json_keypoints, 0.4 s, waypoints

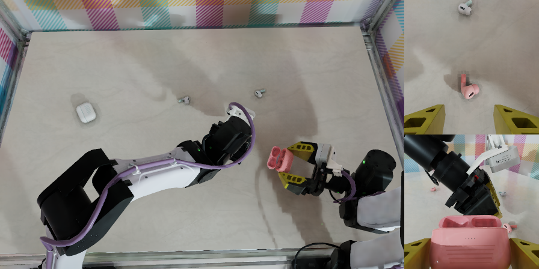R 242 -203 107, 42 91 -7, 91 -42 0, 60. L 347 -97 56, 64 -40 -66, -54 -84 0, 39. Camera -6 2 812, 42 -1 -91, -3 -100 -1
{"right": {"points": [192.2, -312.0, 114.5, 205.9, -186.5, 106.7, 278.7, -220.0, 106.5]}, "left": {"points": [270.8, -48.5, 134.4, 331.3, -121.9, 55.5, 363.2, -71.9, 55.7]}}

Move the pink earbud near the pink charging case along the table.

{"right": {"points": [192.4, -312.1, 114.4, 224.5, -195.1, 106.6, 260.5, -211.7, 106.4]}, "left": {"points": [294.2, -59.1, 95.8, 352.6, -133.6, 16.2, 386.0, -83.7, 16.6]}}
